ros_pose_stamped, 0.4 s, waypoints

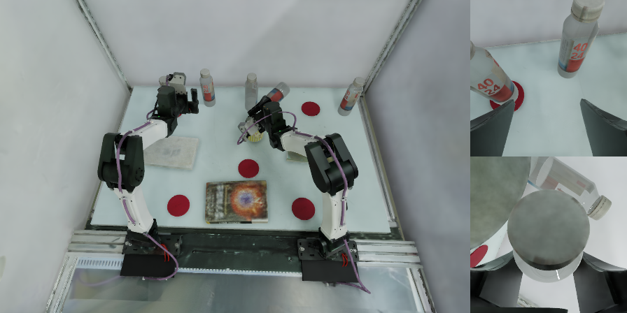R 539 -102 145, 87 28 -41, 24 48 84, 58. L 553 231 152, 94 -12 -33, -13 -99 1, 87. Camera -175 -24 950, 50 5 -86, 4 -100 -3
right_pose: {position: {x: 0.5388, y: -0.1018, z: 0.1450}, orientation: {x: 0.349, y: 0.762, z: 0.368, w: 0.402}}
right_gripper: {position: 0.0575}
left_pose: {position: {x: 0.5526, y: 0.2310, z: 0.1516}, orientation: {x: 0.814, y: -0.051, z: 0.577, w: 0.040}}
left_gripper: {position: 0.0868}

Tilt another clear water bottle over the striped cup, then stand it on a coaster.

right_pose: {position: {x: 0.5399, y: -0.1047, z: 0.1866}, orientation: {x: 0.334, y: 0.732, z: 0.395, w: 0.444}}
right_gripper: {position: 0.0304}
left_pose: {position: {x: 0.5526, y: 0.2310, z: 0.1515}, orientation: {x: 0.814, y: -0.051, z: 0.577, w: 0.040}}
left_gripper: {position: 0.0872}
